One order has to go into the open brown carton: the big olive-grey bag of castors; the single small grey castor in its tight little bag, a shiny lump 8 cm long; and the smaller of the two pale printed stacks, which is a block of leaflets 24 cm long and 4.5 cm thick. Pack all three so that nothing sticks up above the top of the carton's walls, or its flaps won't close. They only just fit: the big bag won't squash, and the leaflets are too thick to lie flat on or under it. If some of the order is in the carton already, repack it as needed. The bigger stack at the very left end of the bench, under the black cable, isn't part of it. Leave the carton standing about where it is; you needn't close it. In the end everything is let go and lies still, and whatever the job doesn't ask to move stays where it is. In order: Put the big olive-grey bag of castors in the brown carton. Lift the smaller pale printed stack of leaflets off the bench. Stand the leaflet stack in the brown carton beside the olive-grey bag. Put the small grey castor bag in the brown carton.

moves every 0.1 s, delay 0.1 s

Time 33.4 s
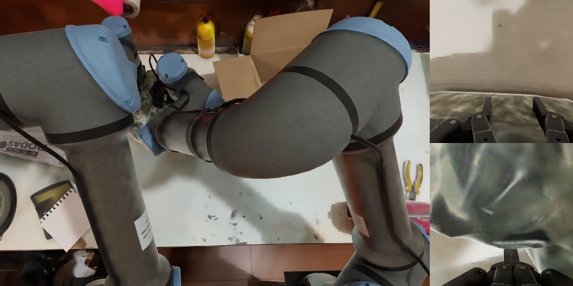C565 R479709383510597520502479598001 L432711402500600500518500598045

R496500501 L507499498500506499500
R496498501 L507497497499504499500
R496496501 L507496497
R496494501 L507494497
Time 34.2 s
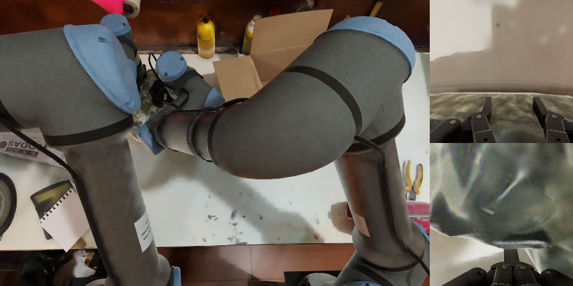C565 R479707383511597520502480598001 L432709402500600499523500597046

R495490502 L505492499
R495492502 L505494499
R495495502 L505497499
R495497502 L505498499
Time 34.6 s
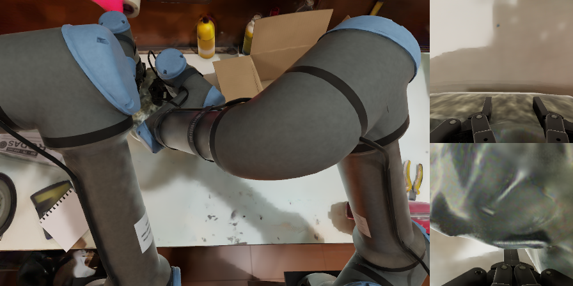C565 R479706383511597520502480598001 L432707402500600500523500597046

R495497502 L505499499
R495497502 L505499499
R495497502 L505499499
R495497502 L505499499
R495497502 L505499499
R495497502 L505499499
R495497502 L505499499
R495497502 L505499499
R495497502 L505499499
R495497502 L505499499
R495495502 L505497499
R495494501 L505496499
R496490501 L505492498
R496487501 L505489498
R496484500501499501500 L505486496500499499500
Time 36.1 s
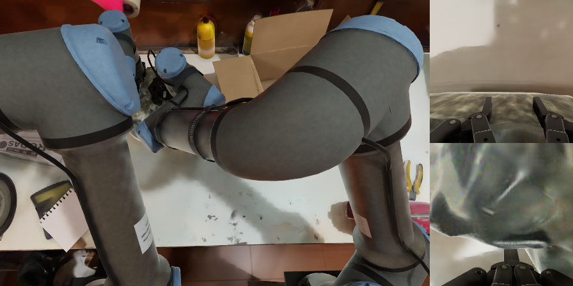C565 R479704383511597520502480598001 L432706402500600500523500597046

R496484500 L505486495
R497483499501498501500 L505485494
R497483499 L506485494500499499500
R498483498501497501500 L507485493
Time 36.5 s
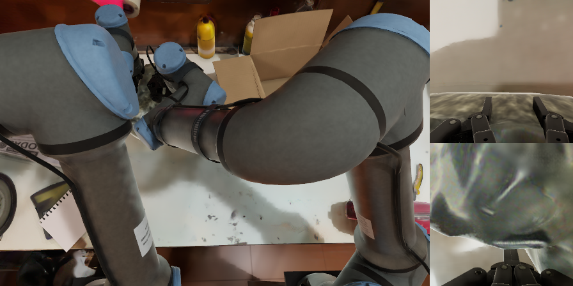C565 R479699383510597520500480598001 L432701401500600500521500598046

R499484498 L507485492500498499500
R500484498500497501499 L508485492499498499500
R500484498500497501499 L508485491
R500484497500497501500 L509485491500498499500
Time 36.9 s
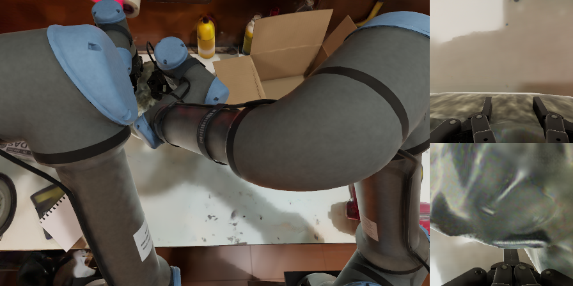C565 R480694382510597521498480598001 L433696398500600500518500598046

R501484496501497501500 L509485491500498500500
R501485496 L509485491500497500500
R501485497500497501500 L509485492
R500485497500497501500 L508485492500498499500
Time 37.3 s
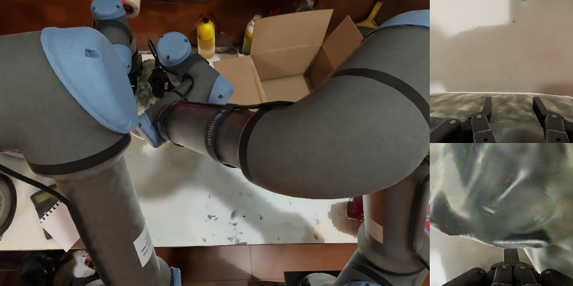C565 R482689381509597521495479598001 L434691396500600500515500599045

R501485497500497501499 L509485492
R501485497500497501499 L508485491500498499500
R501485497500497501500 L508485491500498499500
R502485496500497501500 L509485491500497499500
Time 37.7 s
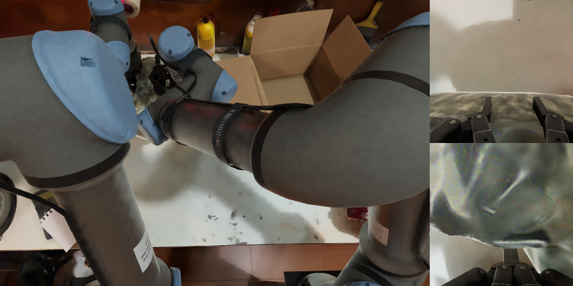C565 R483684380508597521491480598001 L435686393500600500512500599045

R502485496500497501499 L509485492
R501485496 L509485492500498499500
R501486497500497501499 L508485492500498499500
R501486496 L508485491500497499500
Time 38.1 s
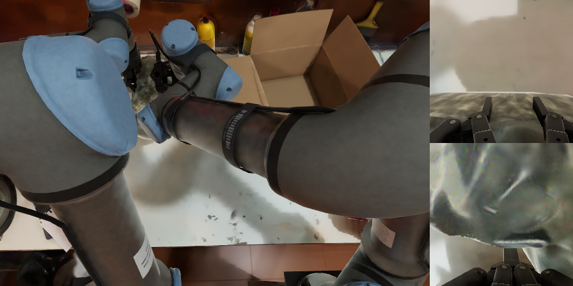C565 R485680379508597521488480597001 L436682391500600500510500600045

R502486496500497501499 L508485492
R502486496500497501499 L508485492500498500500
R502486496500497501500 L508485492500498500500
R501486496500497501499 L508485491500497500500
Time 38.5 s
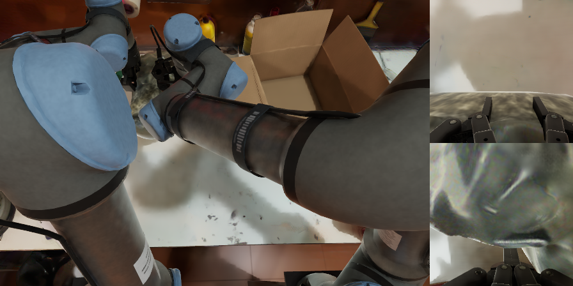C565 R486675378507597522485480597001 L438677388500600500506500600045

R501486496 L508485492
R501486496500497501500 L508484492500498499500
R501486496500497501499 L508484492501498499500
R502486496500497501500 L508485491501497499500
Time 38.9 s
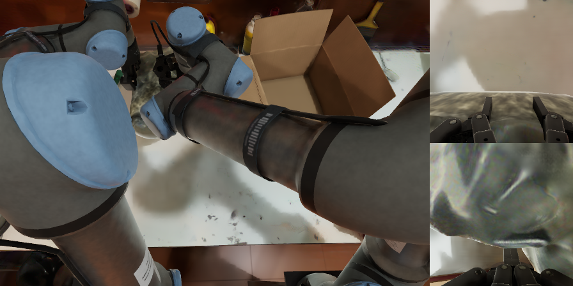C565 R488670376506597522482479596001 L439672385500600499503501600045

R502486496500497501500 L508485492
R502486496 L508485492500498499500
R501486496500497500499 L508485492500498499500
R501486496500497500500 L508485492500497499500
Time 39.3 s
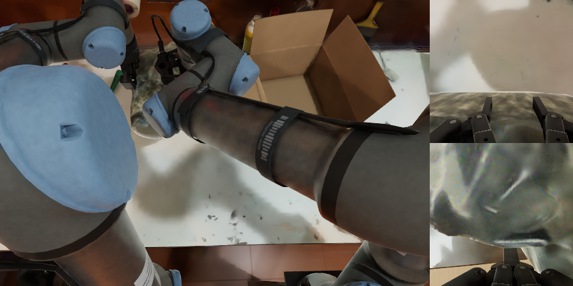C565 R489665375505597522479479596001 L440667382500600500499500600045

R502486496500496500500 L508484492
R501487496500497501499 L507485493500498500500
R501489496 L507487493
R499493497 L506491495500498500500
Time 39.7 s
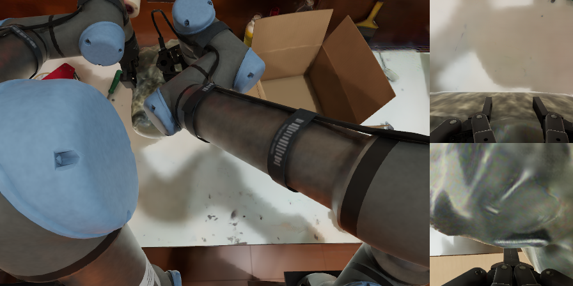C565 R491660374505597523476479595001 L442662379500600500496500600045

R498494498500499501500 L505493497
R498497499 L504496498
R497497499 L504497499
R497499499 L504498499
